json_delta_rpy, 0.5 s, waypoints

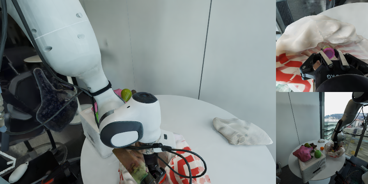R 426 -151 80, -2 1 -100, 10 99 1, 52. Camera 196 -383 596, 61 67 -43, 71 -70 -8

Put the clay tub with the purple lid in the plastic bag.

{"arm": {"position": {"x": 7.6, "y": -4.2, "z": -20.7}, "rotation": {"roll": -0.7, "pitch": -1.2, "yaw": 0.1}, "grip": 0.13}}
